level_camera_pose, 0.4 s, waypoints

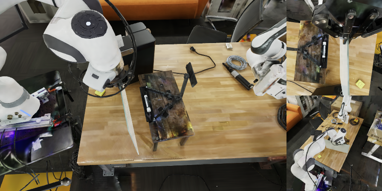R -91 544 399, 6 97 25, -97 12 -23, 6. Camera 952, 0 84 55, 100 0 0
R477636350506597525403512477006

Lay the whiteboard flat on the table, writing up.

R478667354516594529404522481000
